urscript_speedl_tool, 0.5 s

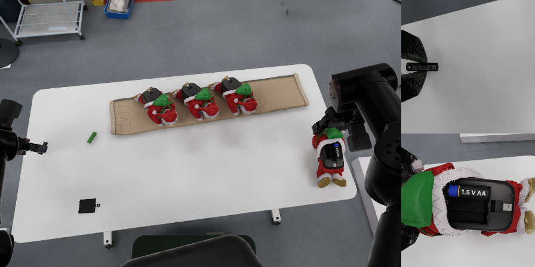R 457 840 385, 9 99 6, -99 10 -8, 47. L -566 887 336, 6 96 27, 98 0 -21, 13. Camera 922, 1 91 41, 100 -1 0

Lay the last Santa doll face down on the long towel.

speedl(in_tool([0.011, 0.112, -0.013, 0.06, 0.05, 0.50]), a=5) # right
rq_move(249) # right
speedl(in_tool([0.000, 0.000, 0.000, 0.00, 0.00, 0.00]), a=5) # left
rq_move(255) # left
